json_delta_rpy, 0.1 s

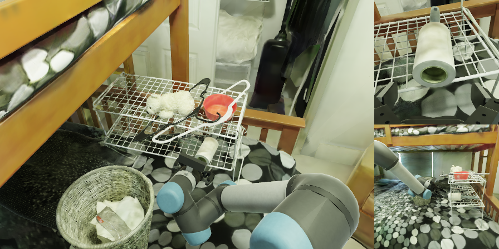R 728 85 203, 57 -69 -45, -81 -57 -13, 84. Camera 144 470 989, 66 -38 -65, -50 -87 0

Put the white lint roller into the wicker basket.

{"arm": {"position": {"x": 2.9, "y": -4.2, "z": -1.2}, "rotation": {"roll": -0.2, "pitch": -0.3, "yaw": 0.3}, "grip": 1.00}}
